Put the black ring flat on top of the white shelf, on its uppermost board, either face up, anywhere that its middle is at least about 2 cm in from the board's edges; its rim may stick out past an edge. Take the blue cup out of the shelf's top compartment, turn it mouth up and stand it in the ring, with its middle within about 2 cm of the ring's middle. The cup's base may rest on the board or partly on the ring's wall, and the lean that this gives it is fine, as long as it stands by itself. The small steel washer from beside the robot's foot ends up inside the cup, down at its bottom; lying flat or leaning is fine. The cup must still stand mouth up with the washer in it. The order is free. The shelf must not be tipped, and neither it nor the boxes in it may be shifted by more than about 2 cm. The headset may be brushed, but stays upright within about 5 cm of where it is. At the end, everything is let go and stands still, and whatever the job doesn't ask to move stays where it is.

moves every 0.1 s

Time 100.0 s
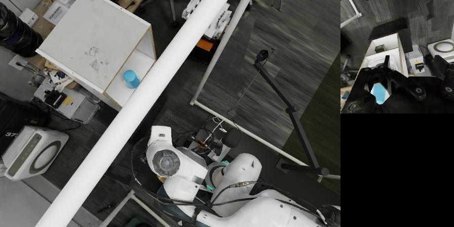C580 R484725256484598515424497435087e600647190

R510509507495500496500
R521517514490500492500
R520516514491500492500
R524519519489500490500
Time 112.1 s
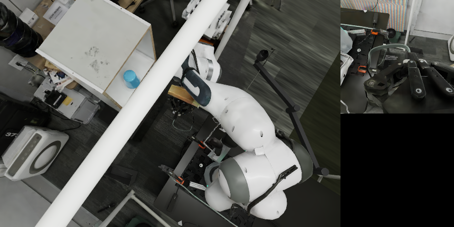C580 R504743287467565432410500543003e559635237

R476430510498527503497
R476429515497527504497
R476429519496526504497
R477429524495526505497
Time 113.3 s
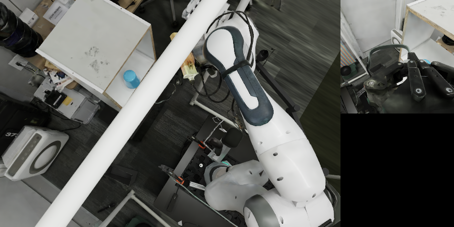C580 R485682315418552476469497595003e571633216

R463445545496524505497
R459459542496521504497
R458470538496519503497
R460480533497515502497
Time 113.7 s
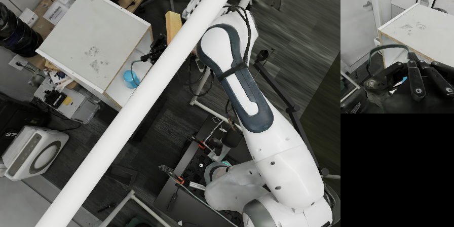C580 R476669326413548495493498600003e570633215

R457489532497514501497
R454495533497513501497
R456499530498511501497
R453503530498510501497
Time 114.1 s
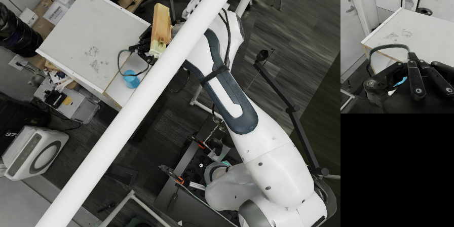C580 R466668333412548507507498600003e567633217

R452505532498511501497
R456504529498509501497
R455506527498509501497
R458507526498508502497
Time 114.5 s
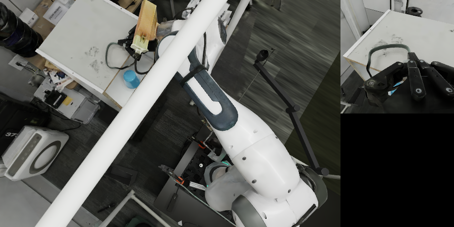C580 R456670340414548517518499598003e563633222

R460507524499507502497
R467506519499505502497
R474509515499503501497
R479510511
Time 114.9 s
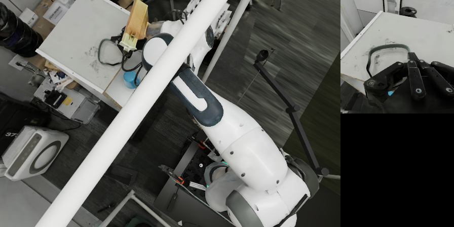C580 R450673344415548522524499597003e560633225

R482511509
R483509507
R484509506
R485509505
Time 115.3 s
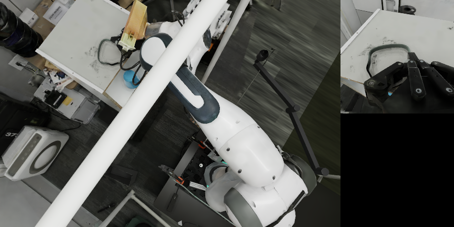C580 R450675345415548522525500597003e559633227

R485510504
R486511503
R487511503
R488509502
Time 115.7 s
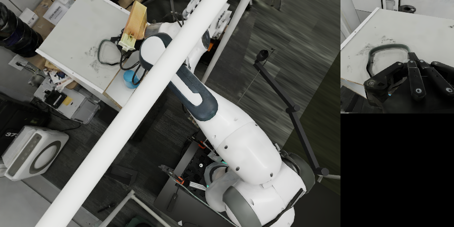C580 R449677346415548522526501597003e558633227

R488507501
R488505501
R488504501
R488504500
R488504500
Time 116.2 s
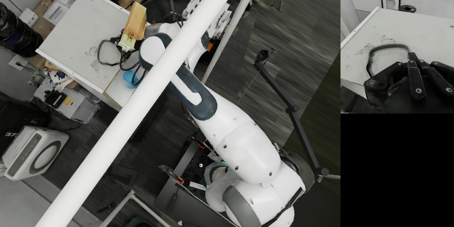C580 R448678346415548522525500597003e558633228

R490504501
R493502502
R496501503
R498501503
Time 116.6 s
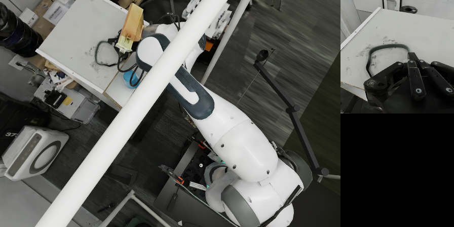C580 R446679345414547521524500597003e557634229

R499501503
R500501502
R501501501
hold
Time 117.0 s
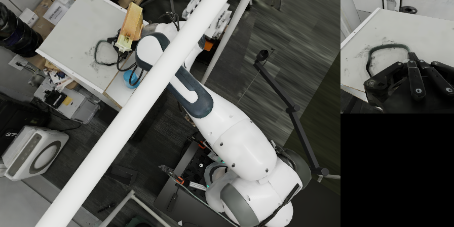C580 R446679346414547522524499597003e557634229

hold
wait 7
R501501499499501500523
R501501499499501500523
R501501499500500500522
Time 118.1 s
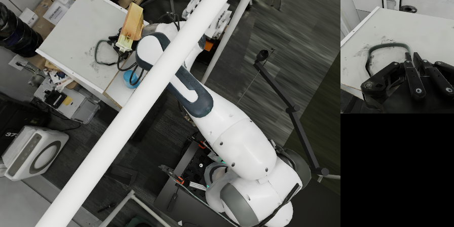C580 R446679346415547522524500597013e557634230

R500498499500500500512
R500496499
R500495498
R500495498
R500495498
